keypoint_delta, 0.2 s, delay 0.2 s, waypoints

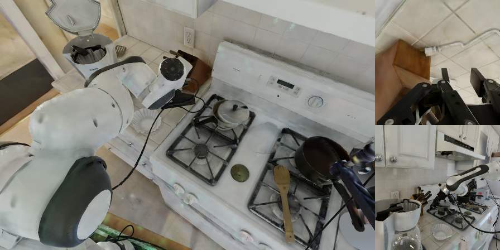R -71 628 624, -8 81 59, -98 3 -18, 35. Camera 779, 0 83 55, 100 0 0

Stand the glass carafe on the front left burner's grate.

R442510500484488515495492507
